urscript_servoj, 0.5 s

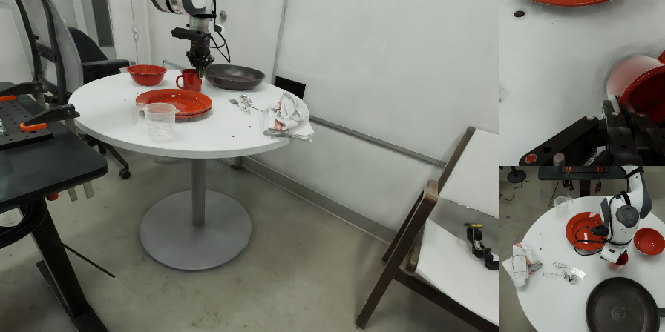R joints 3 67 8 -59 -9 126 -4, 764 103 73, 0 0 -100, -25 97 0, 5. Camera 19 -754 353, 69 50 -53, 64 -76 11
servoj([0.0501, 1.1659, 0.1316, -1.0335, -0.1518, 2.2045, -0.0639])
rq_move(240)

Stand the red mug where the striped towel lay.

servoj([0.0462, 1.0381, 0.1378, -1.1649, -0.1489, 2.2081, -0.0505])
rq_move(255)
